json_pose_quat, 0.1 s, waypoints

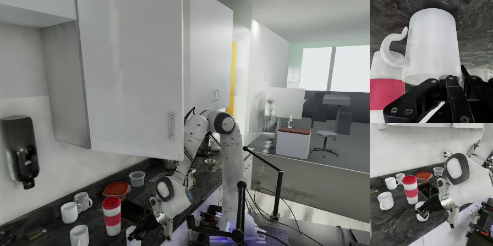R 415 384 76, 73 27 -63, -34 94 0, 11. Camera -98 1135 817, 31 -92 -22, -95 -32 0
{"arm": {"position": [0.415, 0.384, 0.076], "rotation": [0.425, -0.154, 0.889, 0.076], "gripper": 0.011}}

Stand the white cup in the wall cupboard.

{"arm": {"position": [0.413, 0.383, 0.117], "rotation": [0.424, -0.156, 0.889, 0.073], "gripper": 0.001}}
